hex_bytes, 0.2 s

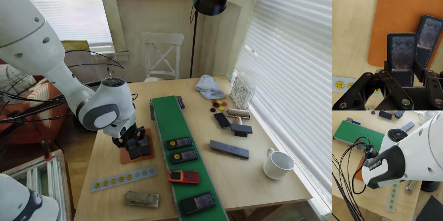R -165 610 426, 1 100 0, 91 -1 41, 50. Camera 679, -1 68 74, 100 2 0

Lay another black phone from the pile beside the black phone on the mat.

8CE7B688B7FF8028D3A81
